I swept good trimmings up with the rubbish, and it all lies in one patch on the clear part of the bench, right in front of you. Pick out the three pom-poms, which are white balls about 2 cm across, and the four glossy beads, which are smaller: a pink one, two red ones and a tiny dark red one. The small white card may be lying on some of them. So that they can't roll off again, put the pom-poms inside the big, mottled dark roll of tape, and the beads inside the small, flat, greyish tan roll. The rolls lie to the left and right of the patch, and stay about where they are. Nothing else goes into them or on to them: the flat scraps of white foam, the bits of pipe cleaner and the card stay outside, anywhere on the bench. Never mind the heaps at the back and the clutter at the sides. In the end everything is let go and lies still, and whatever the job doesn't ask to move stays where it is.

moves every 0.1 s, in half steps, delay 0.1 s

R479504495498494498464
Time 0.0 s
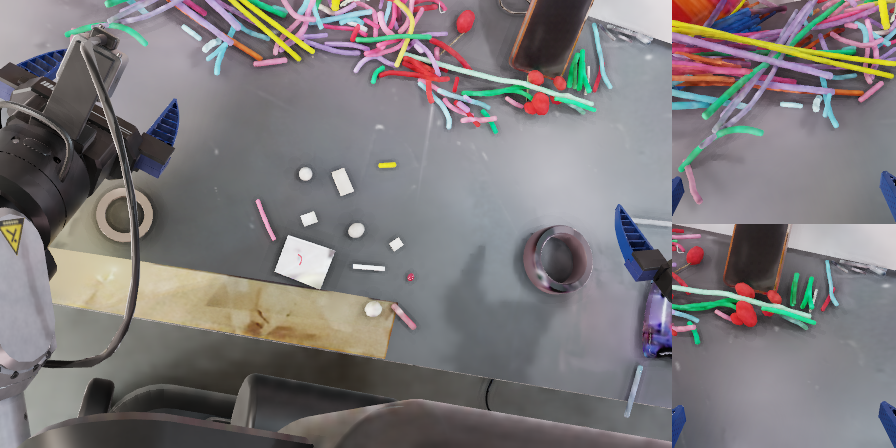C572 R651671291493559581599496512102e640619171 L497676317537559572590497457102e486635203

R460508493495488497464
R441514488493480495478
R433514485493478495500
R428516484491478495500
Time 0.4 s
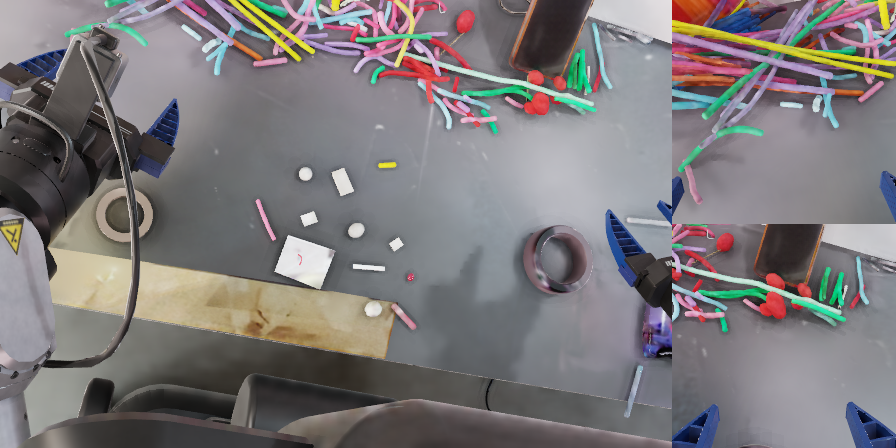C572 R642673290487562578597494522067e640619171 L497676317537559572590497457102e486635203

R428516484491478495500
R429514488493476495500
R429514488493476495500
R429514488493478495500
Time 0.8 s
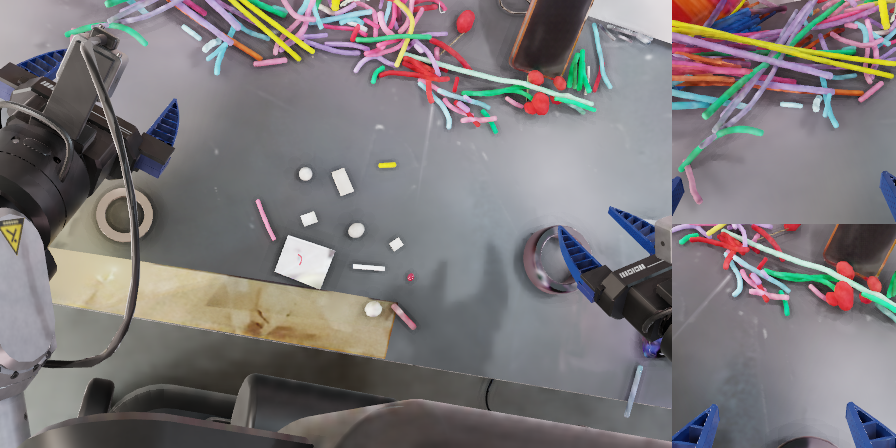C572 R628676286477567571592492537067e640619171 L497676317537559572590497457102e486635203

R429512488493478495500
R427514488493476495500
R427514490493476495500
R429514490493478495500
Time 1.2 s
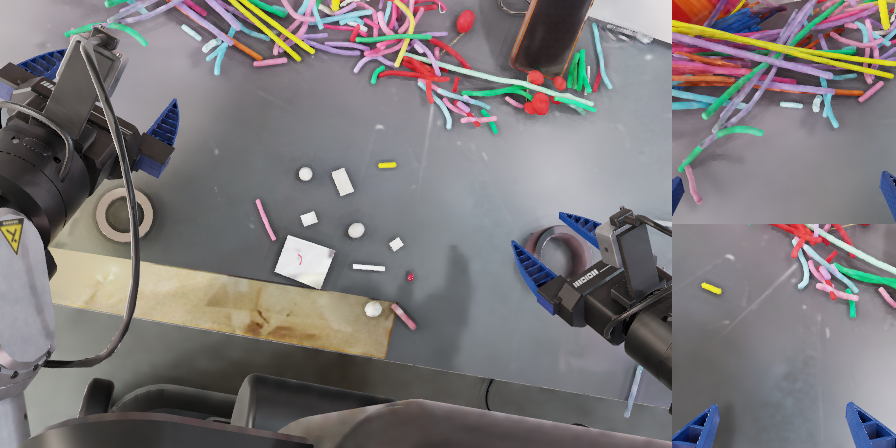C572 R614680283469572562585491552067e641621174 L497676317537559572590497457102e486635203

R427512490493478495500
R427514488493476497500
R427514490493476497500
R431518489493478495500
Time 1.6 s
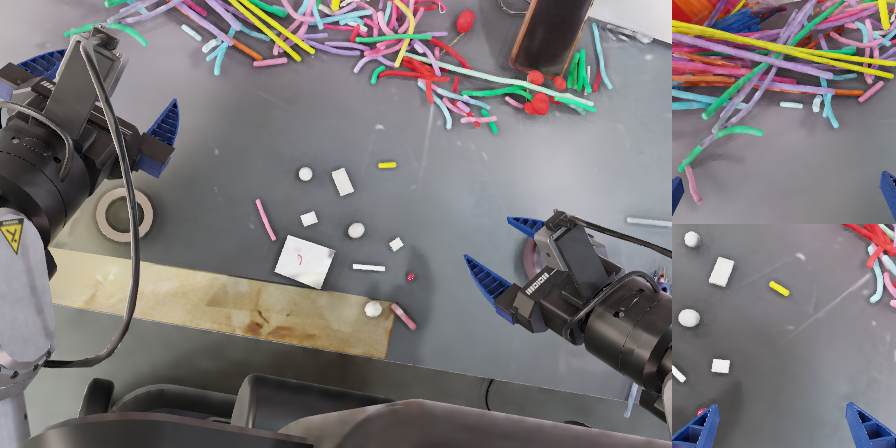C572 R598684280462577551573492568067e639625181 L497676317537559572590497457102e486635203

R427516490493478495500
R427516488493478495500
R427516488493478497500
R429518488491478497500
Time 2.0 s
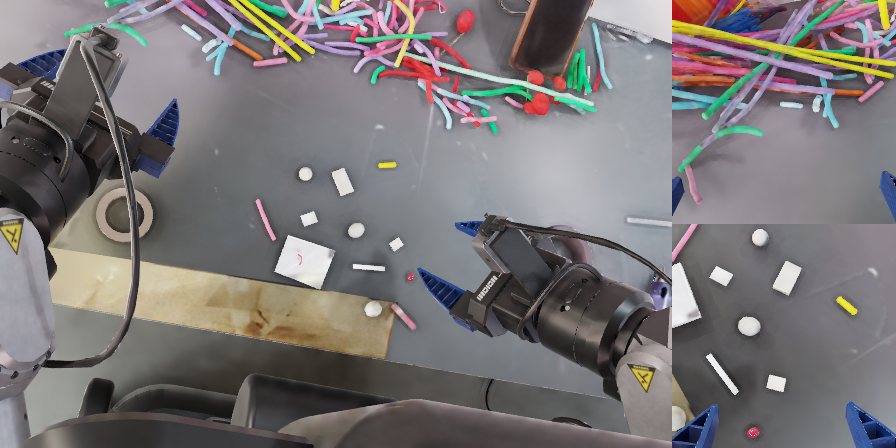C572 R586687277458581542563493577067e637629188 L497676317537559572590497457102e486635203

R429520490491476495500
R430520492493476495500
R430522492493478495500e492514560
R459514495497486496500e507504543
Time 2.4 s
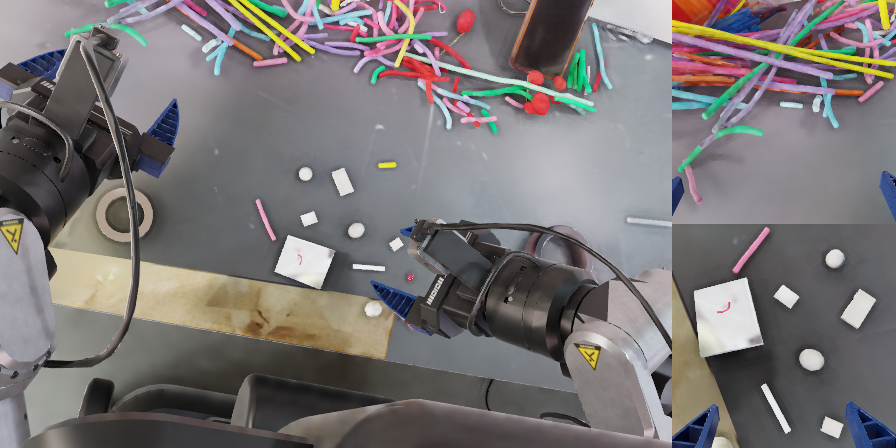C572 R572691275455584530550496587067e633633197 L497676317537559572590497457102e486635203

R467512496497486496500
R464518494495486495500
R457516497495486497500
R475510498498492498500e508498535
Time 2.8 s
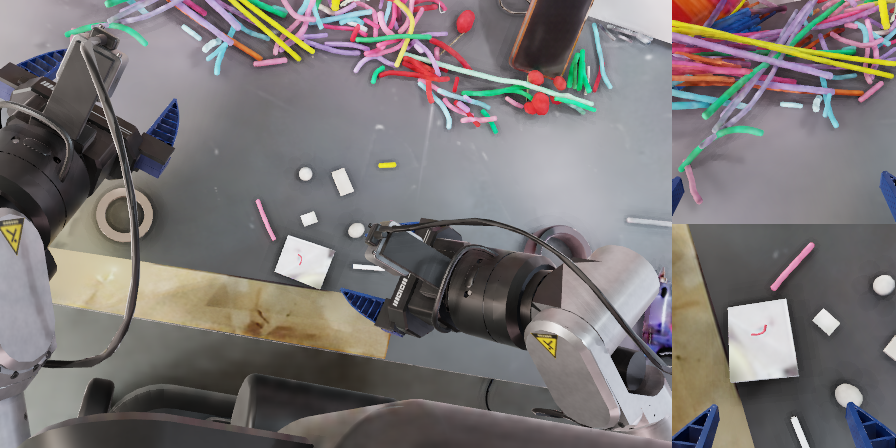C572 R564695274455586522541498591067e632635205 L497676317537559572590497457102e486635203

R482510499498494498500e516496536
R486514498499492496500
R482512501498492498500
R484510501498494500500
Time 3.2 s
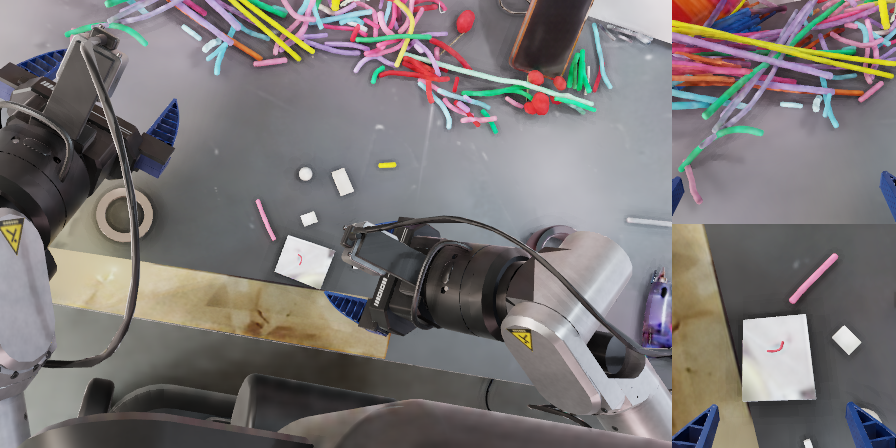C572 R560697273455587519536499593067e633634211 L497676317537559572590497457102e486635203

R488508502500496500500e511496527
R489506498500496498500e515494528
R494508499499494496500
R492508499
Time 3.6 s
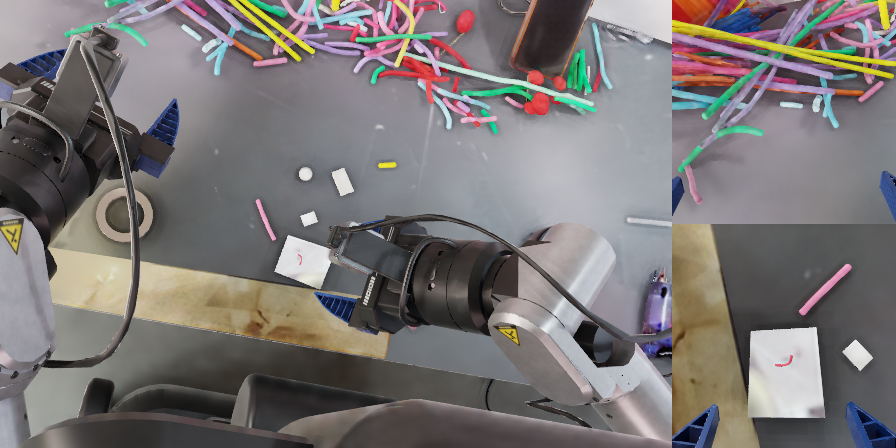C572 R557698273455588517533499594067e634634215 L497676317537559572590497457102e486635203

R490508500498496500500
R492504501e508494521
R496500503e511494516
hold
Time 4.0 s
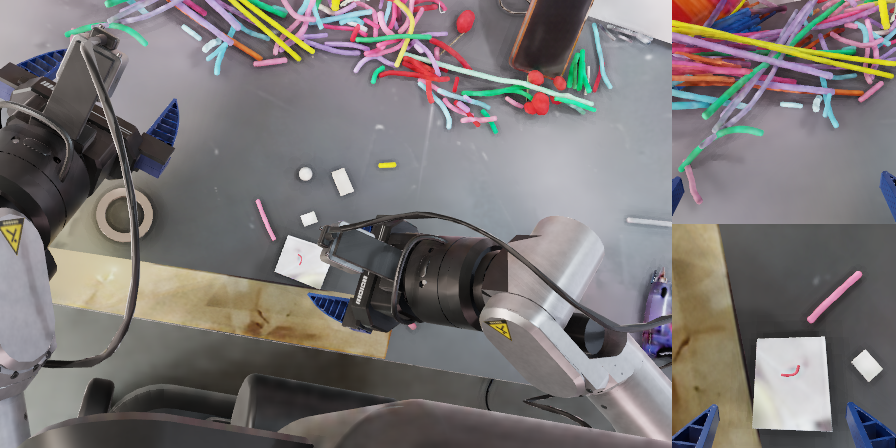C572 R556699273455588515531500595067e633634218 L497676317537559572590497457102e486635203

hold
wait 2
R498504502
R496508503
R494510503
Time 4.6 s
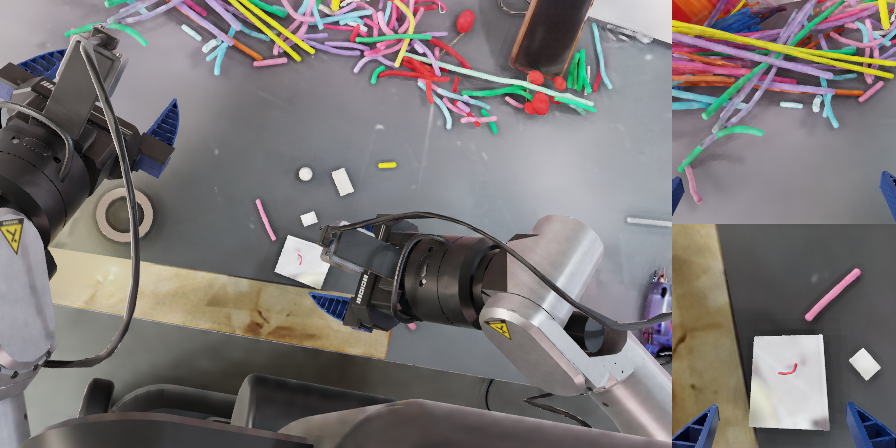C572 R556700273455588515531500595067e634633219 L497676317537559572590497457102e486635203

R492510503
R492510503e503496516
R492508503e503496516
R497510505
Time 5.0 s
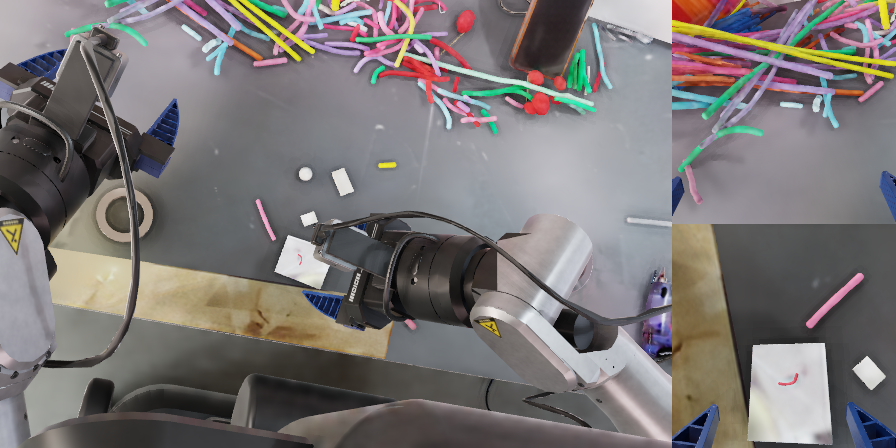C572 R555702274455588515531500595067e634633220 L497676317537559572590497457102e486635203

R497510505
R492508503
R492508503
R494506503
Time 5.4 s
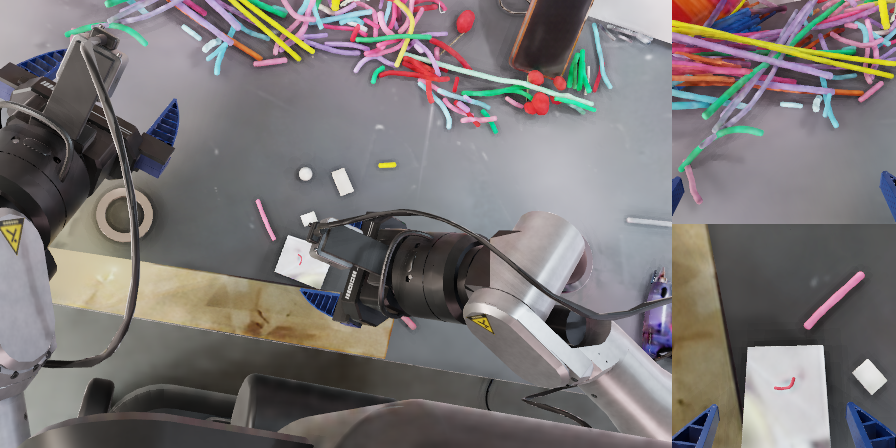C572 R554704274455588515531500595067e633633221 L497676317537559572590497457102e486635203

R494506503
R492508503
R492510503e498498513
R494510503e500498512
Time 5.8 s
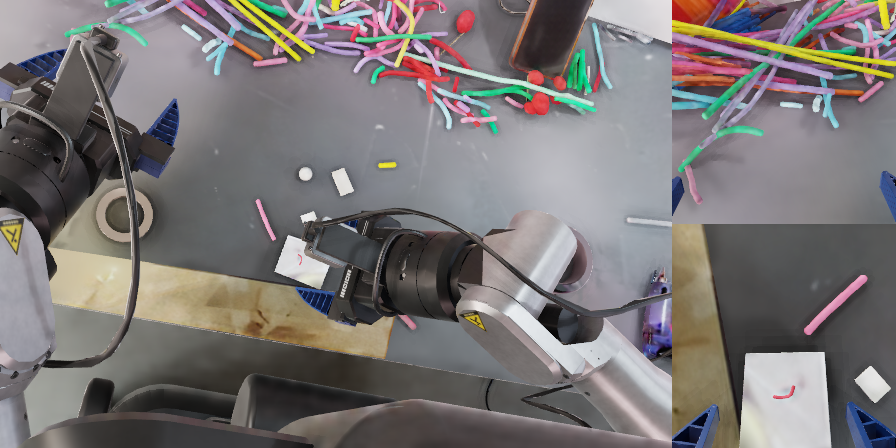C572 R553706275455588515531500595067e632634222 L497676317537559572590497457102e486635203

R496510503
R496510503
R492508503
R492508503
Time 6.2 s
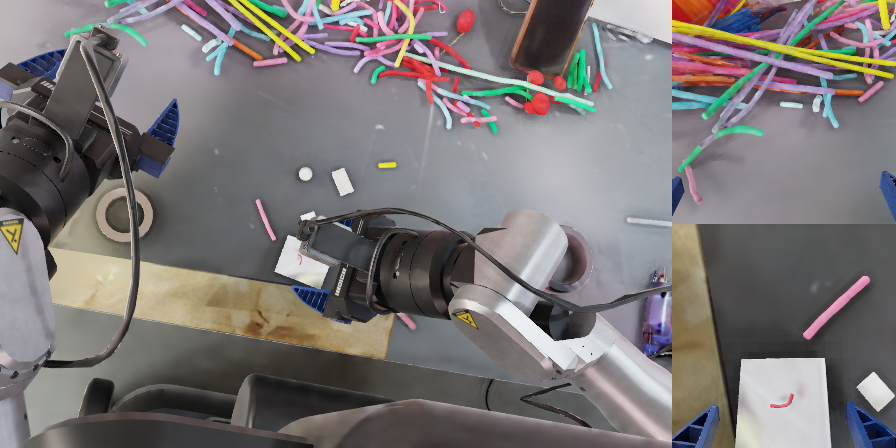C572 R552708276455588515531500595067e632633223 L497676317537559572590497457102e486635203

R492508501
R494508501
R496506501
R498506500
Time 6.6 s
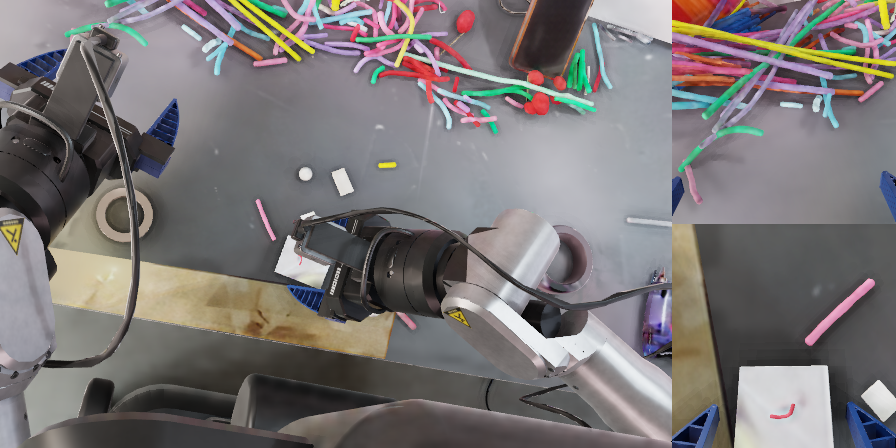C572 R551710276455588515531500595067e631634224 L497676317537559572590497457102e486635203

R498506500e504496511
R498506500e504496511
R502508502
R500508500
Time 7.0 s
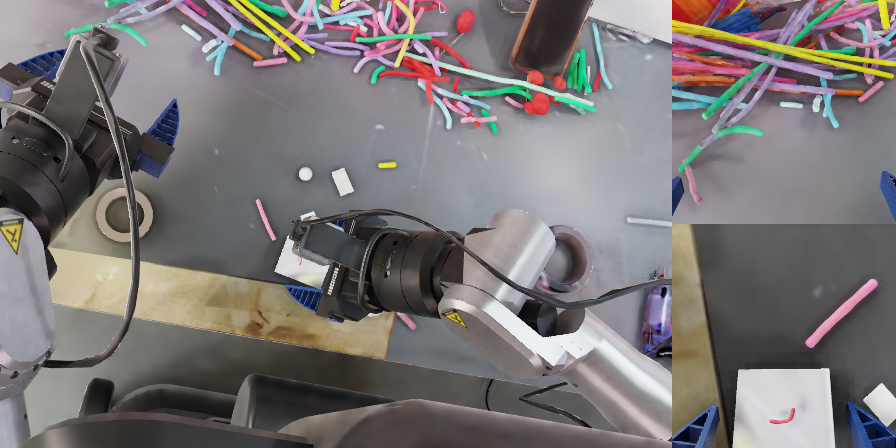C572 R551711276455588515531500595067e631633225 L497676317537559572590497457102e486635203

R500508500
R500500500
R500500500
hold
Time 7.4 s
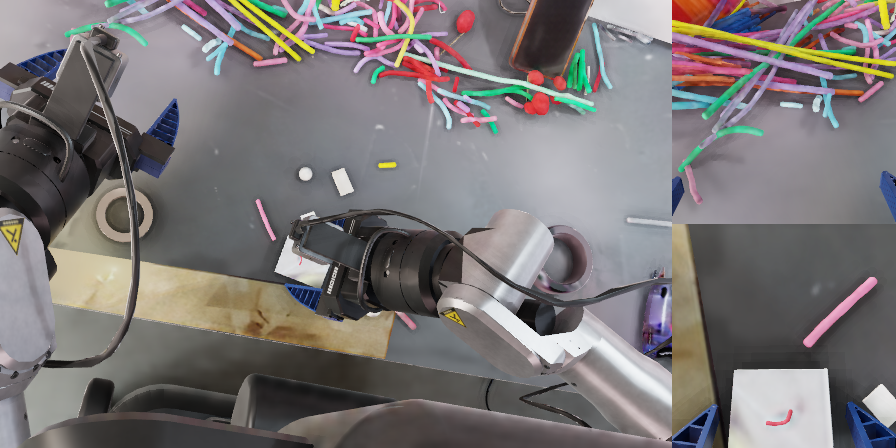C572 R551712276455588515531500595067e631633225 L497676317537559572590497457102e486635203

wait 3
R500498498
R499494496
R498494498500500500477
R500498500500500500477
R500500500500500500488
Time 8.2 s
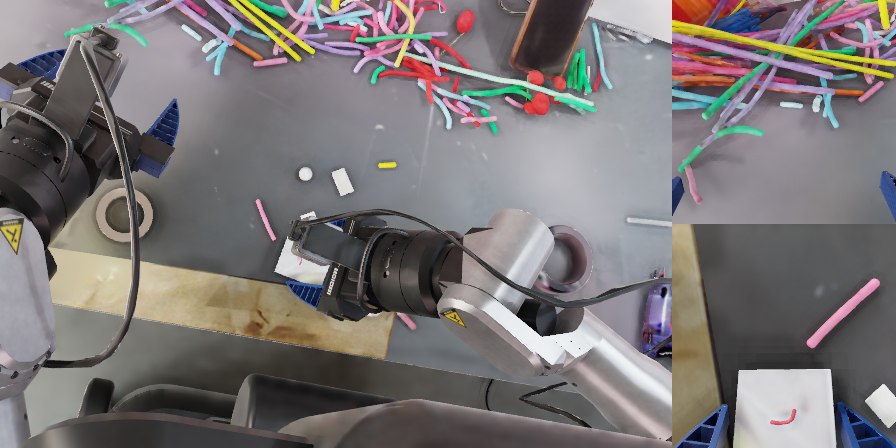C572 R551711276455588514531500595052e631633225 L497676317537559572590497457102e486635203

hold
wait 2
R508484497500500500506
R515468495
R523452494
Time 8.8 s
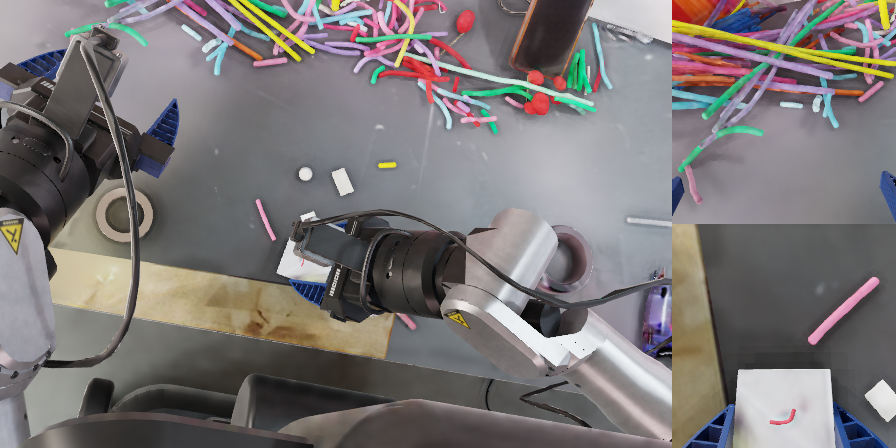C572 R552709275455588514531500595049e632633225 L497676317537559572590497457102e486635203

R529444493
R518464497
R506488501
hold
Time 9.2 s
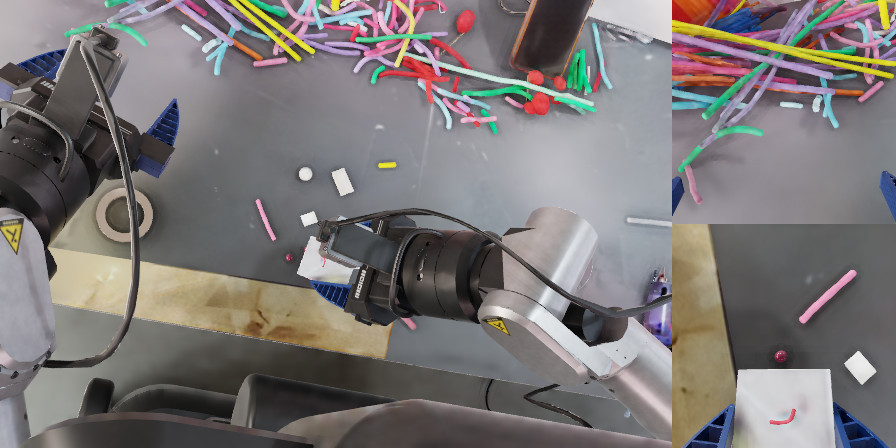C572 R556701274455588515531500595049e637631224 L497676317537559572590497457102e486635203

hold
hold
R515492495500504500500 L514506485498506502460
R532486495500508500500 L526512473495512507460
R548486494502510500500 L540518461491518510460e462480480
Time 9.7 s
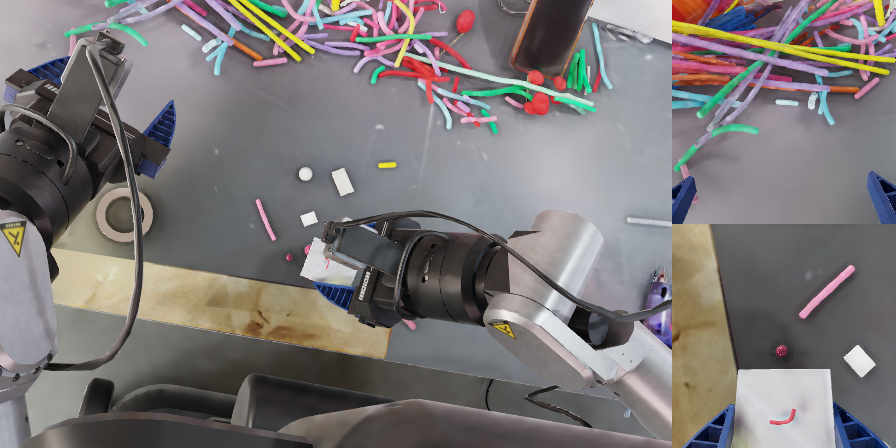C572 R558700274455588515533500595049e639631222 L499677316538560571589497454079e485634202

R556488493502512500500 L545518456491522510460e450474478
R559492492500512500500 L546522449492524512468
R560494494500512500500 L546522451492522512484
R562496495500512500500 L546522451491522510500e472484491
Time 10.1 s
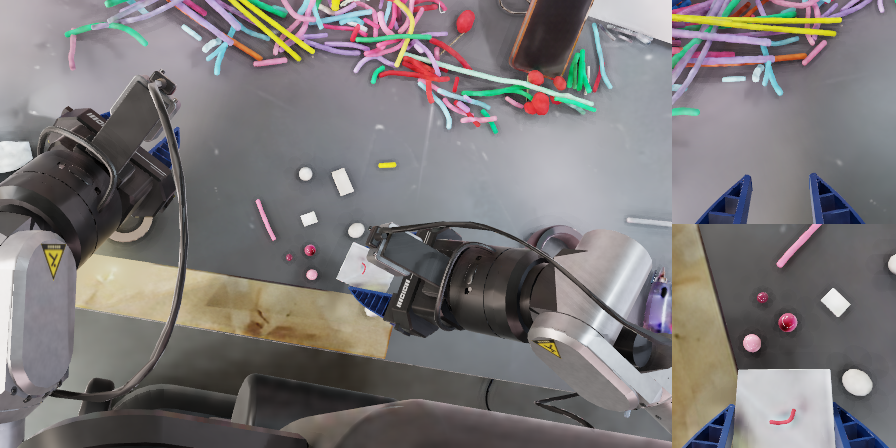C572 R569698272457588519540500592049e647628216 L508681307543567561581501442028e480631199

R562496493500512500500 L546522451491522510500e466482494
R562498495500514500500 L546524451492522512500
R560498494500514500500 L549522453492522512500
R560500494500512500500 L547522455491522510500
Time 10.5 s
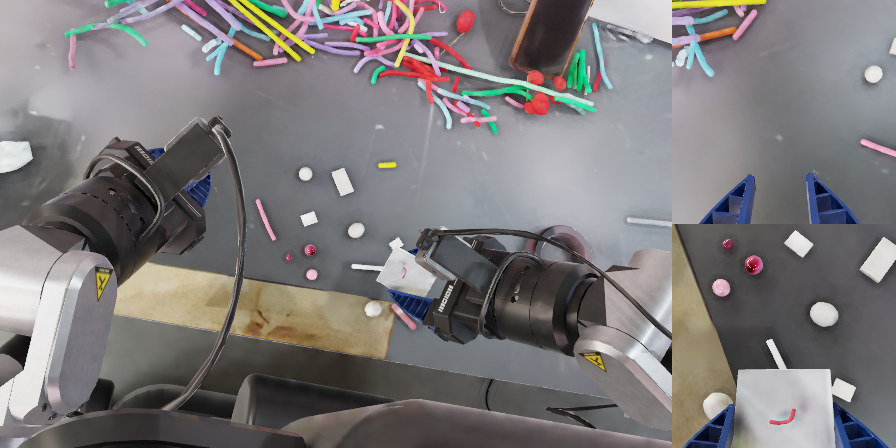C572 R581697271458588523548500588049e654623209 L517686297546573550571503430026e476629198

R560500494500512500500 L547524455491522510500e489498508
R562502495500512498500 L547524457494522511500e488500512
R562502495500512498500 L549524457494524511500
R562504495502514500500 L549524457491524510500
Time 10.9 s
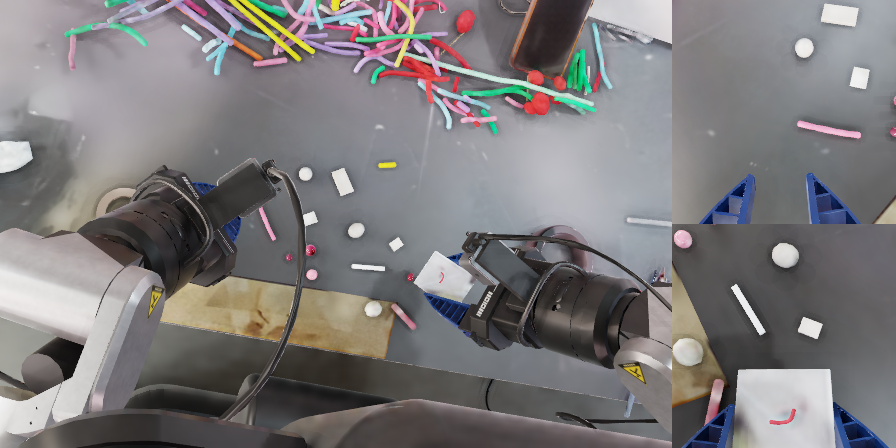C572 R593697270461588526556500583049e660617203 L527691288547580538559503419026e475629199

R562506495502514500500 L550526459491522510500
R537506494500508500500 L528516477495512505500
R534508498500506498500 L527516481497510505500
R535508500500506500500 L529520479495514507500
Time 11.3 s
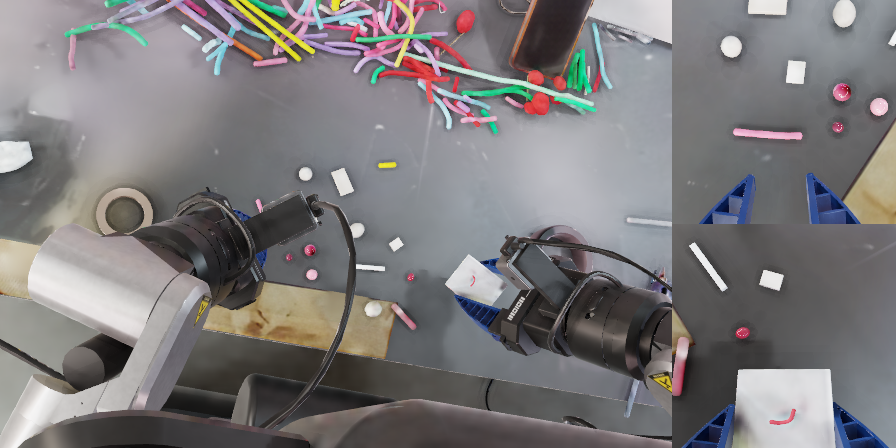C572 R603698269463588530562500578049e664612198 L534695281546584528549503413026e476631202

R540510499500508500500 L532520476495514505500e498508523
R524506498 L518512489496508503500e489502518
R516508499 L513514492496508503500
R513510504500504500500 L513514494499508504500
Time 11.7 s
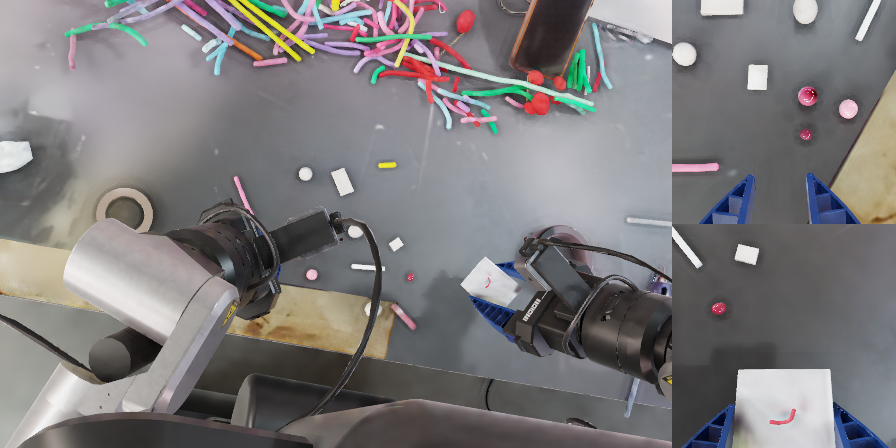C572 R609700269464588531565500576049e665610196 L539699278546586522542501409026e477632205

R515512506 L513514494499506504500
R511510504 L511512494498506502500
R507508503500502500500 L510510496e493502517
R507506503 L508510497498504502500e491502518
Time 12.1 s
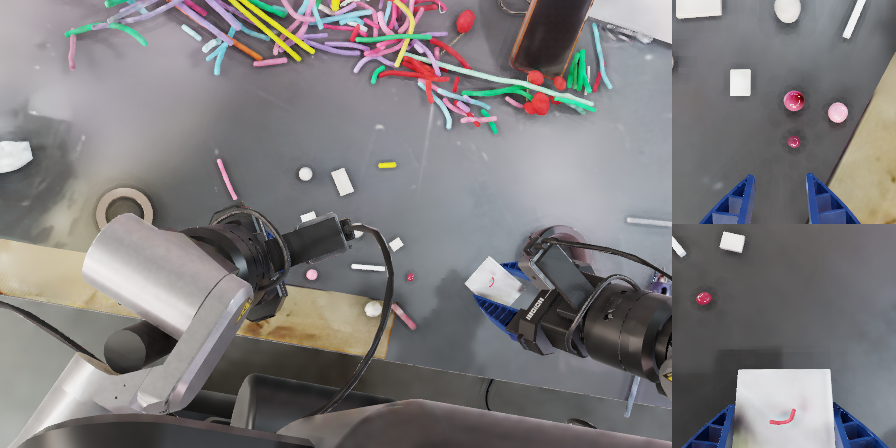C572 R611702269465588531567500575049e665610196 L542701277545587519538501407026e477633207

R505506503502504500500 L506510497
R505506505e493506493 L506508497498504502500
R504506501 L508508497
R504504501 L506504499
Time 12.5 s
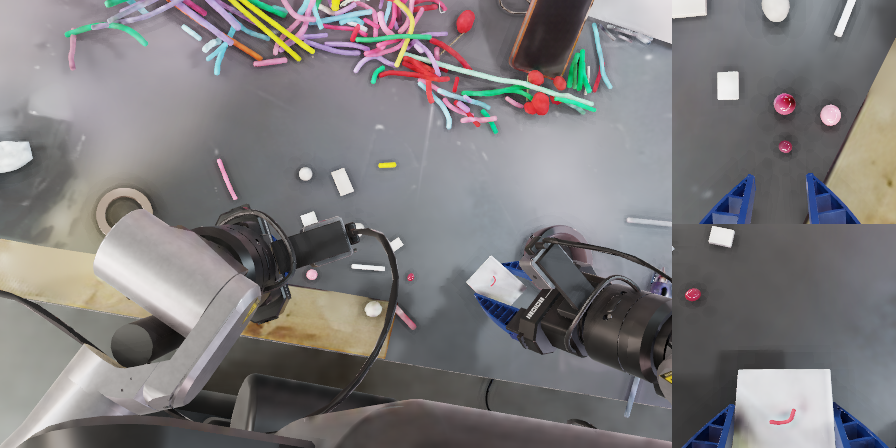C572 R612703270466588532568499574049e665611196 L543703276544588517536501407026e476634209

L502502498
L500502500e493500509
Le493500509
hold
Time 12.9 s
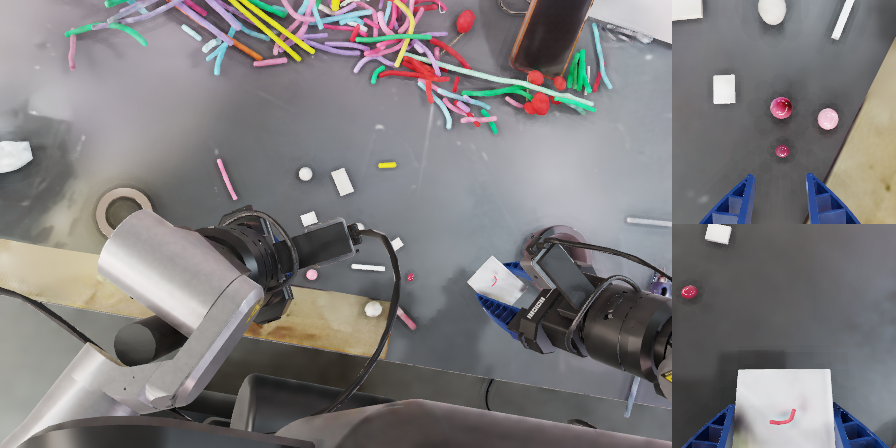C572 R613703270466588532568500573049e665611195 L543703276544588517535500406026e476634210

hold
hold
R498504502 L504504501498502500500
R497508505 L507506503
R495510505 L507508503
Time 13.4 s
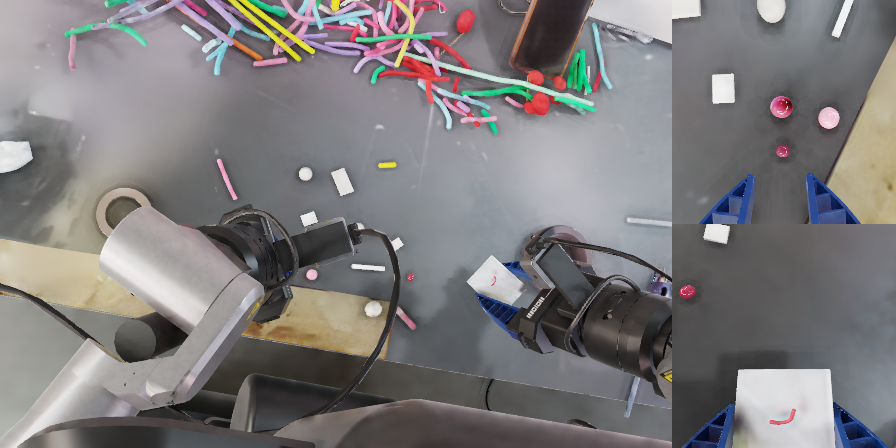C572 R613704270466588532568500573049e664611195 L544704276544588516535500406026e476634211

R495508505 L506508501
R495508505 L506508501
R495508505 L507508503
R495510505 L507508503
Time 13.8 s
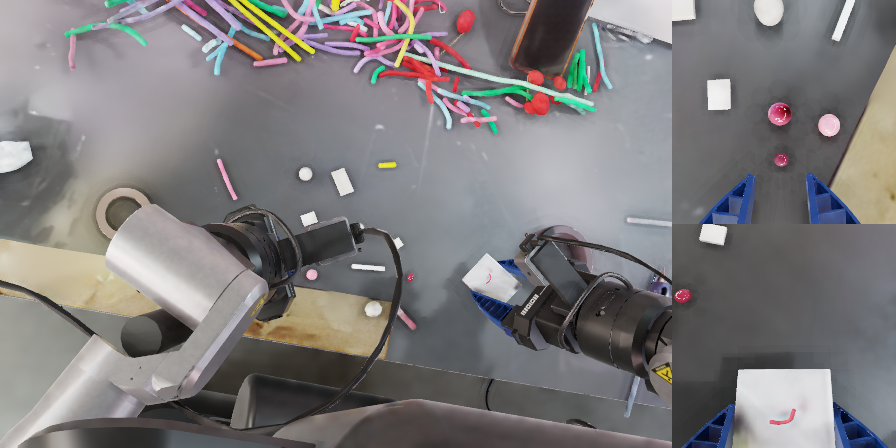C572 R612705271466588533568500573049e663613196 L545706276544588516534500406026e477634212

R497510505 L507508503
R496508503 L507506503
R496508503 L507506503
R495508505 L507508503
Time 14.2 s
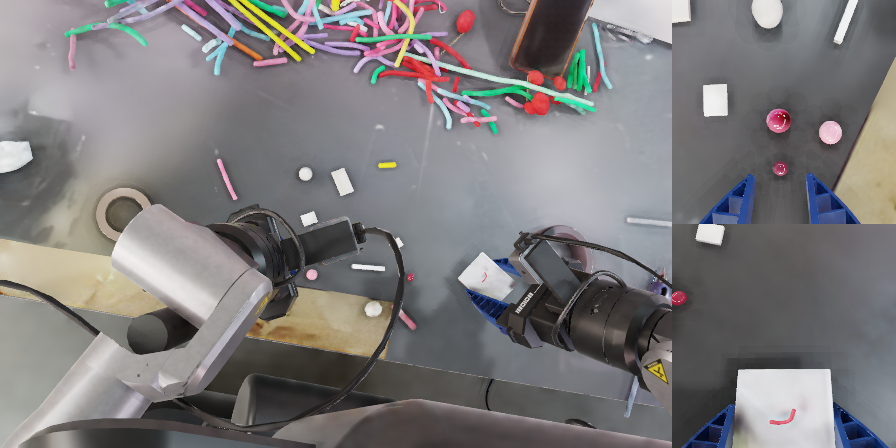C572 R611707271466588533568500573049e662614197 L546707277544588516534500406026e478635213

R495508505 L505510503
R495508505 L505508503e496500511
R495510505 L507508503e494500513
R497508505 L503508504
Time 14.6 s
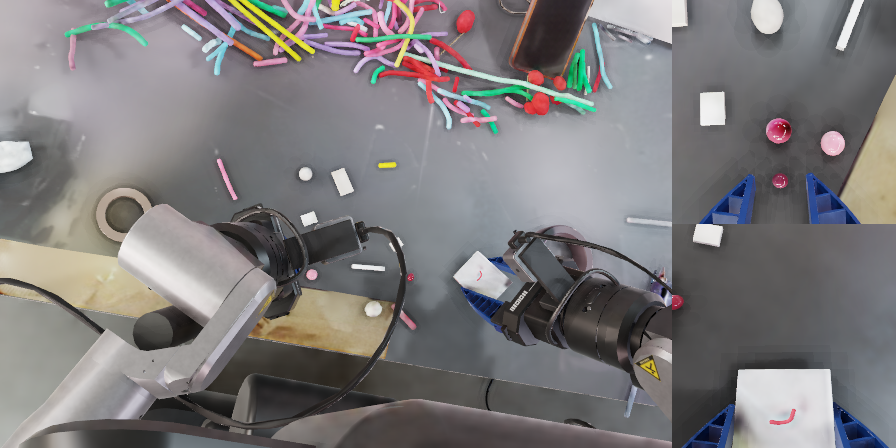C572 R610709272466588532568500573049e661615198 L547709277544588516535499406026e479635214

R497508505 L502508502
R495510505 L503508504
R494506503 L502506502
L502504502
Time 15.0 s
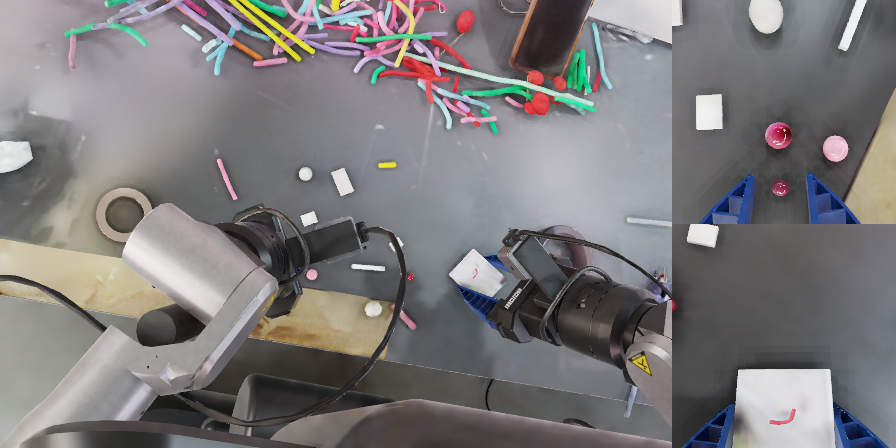C572 R610711273466588533568500573049e660617198 L548710277544588516534500406026e479636215

L502506500
L500508500
L500508502
R500500500 L500500500
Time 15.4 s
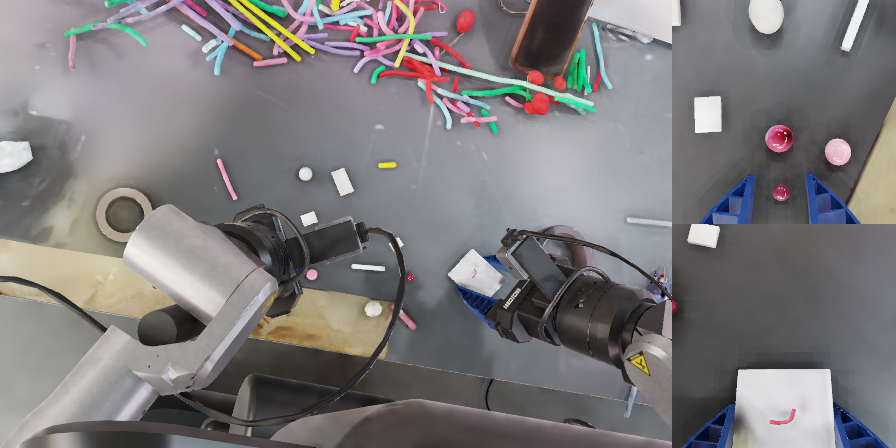C572 R610711273466588533568500573049e660617199 L548711278544588516534500406026e479636215

L500500500
hold
hold
hold
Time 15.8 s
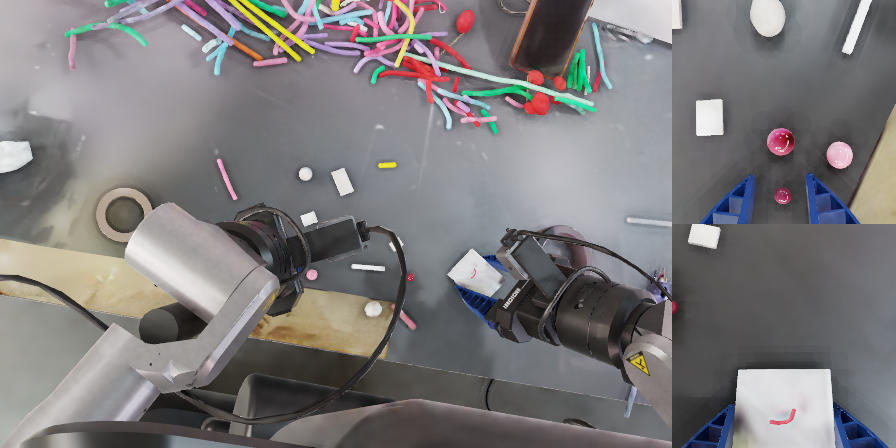C572 R610711273466588533568500573049e660617199 L548711278544588516534500406026e479636215

hold
R500500500500500500514 L500500500502500500480
R500500500500500500514 L500500500502500500480
R500500500500500500508 L500500498500500500490
hold
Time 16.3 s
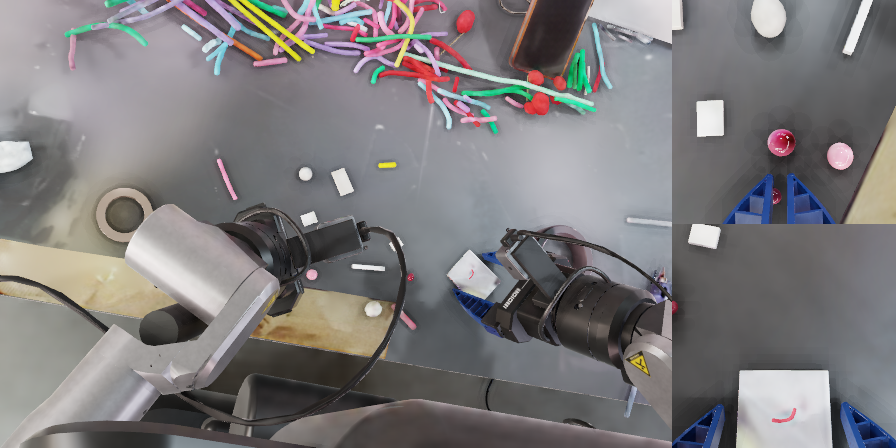C572 R610711273465588533568500573061e660617199 L548711278544588517534500406007e479636215

hold
hold
R507484495 L491486497
R512470490 L485470494
R519454482 L477454494
